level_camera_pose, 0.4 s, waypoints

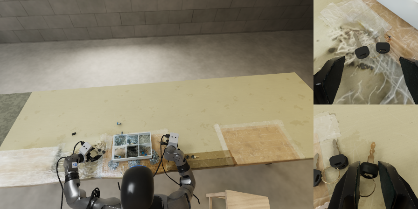R 81 929 478, 20 64 74, 97 -2 -24, 21. L -390 933 423, 49 64 59, 77 0 -64, 66. Camera 963, -2 76 65, 100 3 0
R520732370520564574597498476021 L403733356549564559577500436066

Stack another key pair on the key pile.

R516731369520564574597499474000 L403733356549564559577500436067
